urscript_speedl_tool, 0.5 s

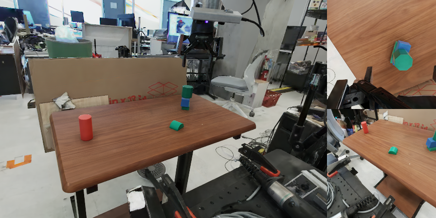R 124 117 649, 1 100 1, -99 1 -11, 88. Camera 275, 3 40 92, 100 -8 0

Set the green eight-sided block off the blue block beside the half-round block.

speedl(in_tool([-0.017, 0.015, 0.044, 0.00, 0.02, 0.07]), a=5)
rq_move(0)
